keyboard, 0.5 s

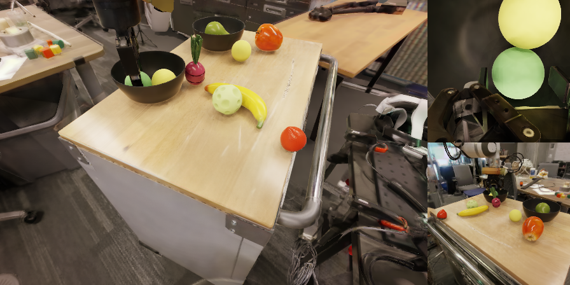R -176 252 435, 0 100 -1, 25 -1 -97, 71. Camera 300, 0 73 68, 100 0 0

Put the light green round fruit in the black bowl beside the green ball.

> d62 r29 s19 q8 z16
